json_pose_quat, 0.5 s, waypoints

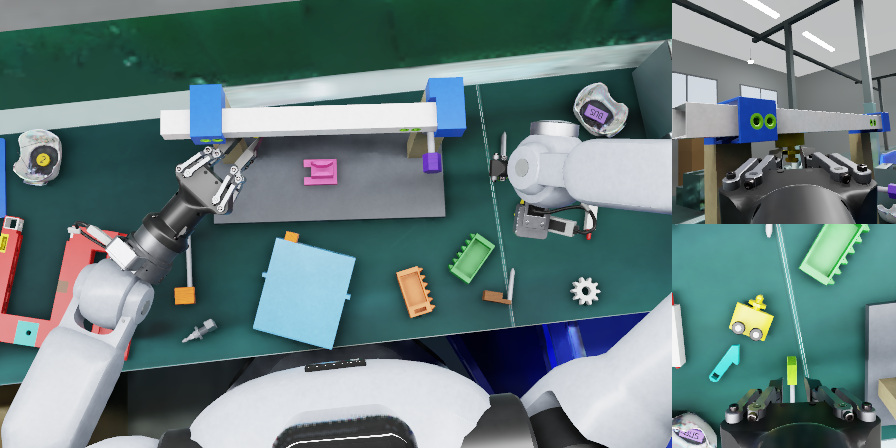R 383 -308 55, 23 -5 -97, 18 98 0, 25. L 424 72 272, 63 -74 21, -76 -65 0, 20. Camera 120 -3 1273, 17 -2 -99, -11 -99 0
{"right": {"position": [0.383, -0.308, 0.055], "rotation": [0.119, 0.089, 0.989, -0.012], "gripper": 0.025}, "left": {"position": [0.424, 0.072, 0.272], "rotation": [0.328, 0.570, -0.263, 0.706], "gripper": 0.020}}

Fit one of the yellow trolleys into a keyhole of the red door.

{"right": {"position": [0.381, -0.308, 0.054], "rotation": [0.116, 0.088, 0.989, -0.013], "gripper": 0.026}, "left": {"position": [0.426, 0.096, 0.271], "rotation": [0.326, 0.570, -0.263, 0.707], "gripper": 0.013}}
